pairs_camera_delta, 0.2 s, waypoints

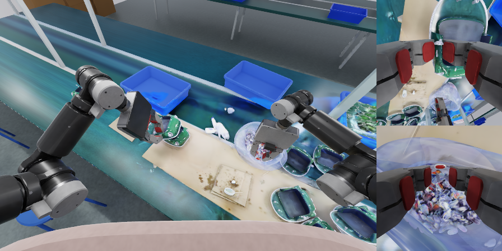R 377 163 866, 0 60 80, -91 -33 25, 39. L -133 45 770, 27 40 88, 16 -92 37, 14. Base. Camera 809, 1 -61 -79

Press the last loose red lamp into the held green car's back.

R: position x=-1 y=+1 z=+1 grip=-1 | L: position x=+0 y=+0 z=+0 rotation rx=+0.1 ry=+0.0 rz=+0.0 grip=-1 | base forward=+0 left=+0 turn_left=+0.0
